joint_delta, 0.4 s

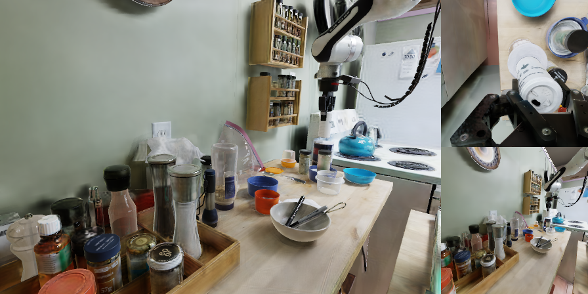R joints -11 10 -24 -110 5 118 -38, 488 -335 247, 0 0 -100, 0 100 0, 49. Camera 123 733 334, 67 -72 -21, -73 -68 1

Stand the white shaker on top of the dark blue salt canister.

R500501500484500517500459
